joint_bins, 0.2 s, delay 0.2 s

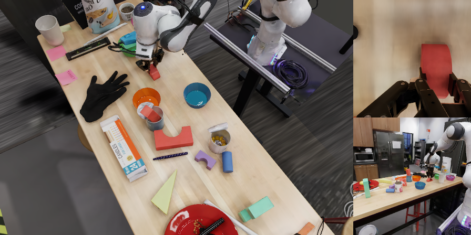R joints -12 18 -13 -120 6 139 -113, 523 -252 27, 0 0 -100, -99 13 0, 30. Camera 934 366 976, -31 -33 -89, -74 68 0

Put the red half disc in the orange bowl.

127 128 129 128 128 128 128 0
